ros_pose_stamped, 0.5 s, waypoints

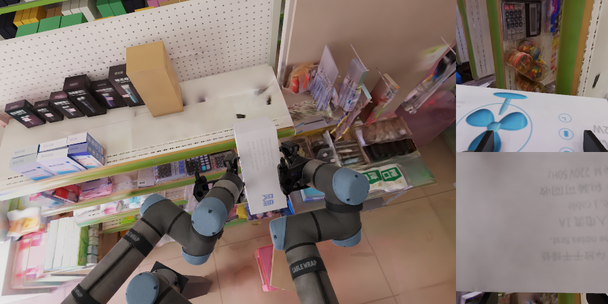R 556 36 69, 33 60 -73, 61 46 65, 88. L 473 147 67, 70 9 -71, 61 45 65, 88. Camera 190 -21 868, 37 26 -89, 43 -90 -9
right_pose: {position: {x: 0.5556, y: 0.0357, z: 0.0691}, orientation: {x: 0.371, y: 0.852, z: 0.367, w: 0.032}}
right_gripper: {position: 0.0876}
left_pose: {position: {x: 0.4733, y: 0.1473, z: 0.0671}, orientation: {x: 0.468, y: 0.799, z: 0.232, w: 0.299}}
left_gripper: {position: 0.0876}

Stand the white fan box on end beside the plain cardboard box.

right_pose: {position: {x: 0.5659, y: 0.0589, z: 0.1073}, orientation: {x: 0.365, y: 0.856, z: 0.365, w: 0.025}}
left_pose: {position: {x: 0.4867, y: 0.1632, z: 0.1061}, orientation: {x: 0.467, y: 0.800, z: 0.227, w: 0.300}}
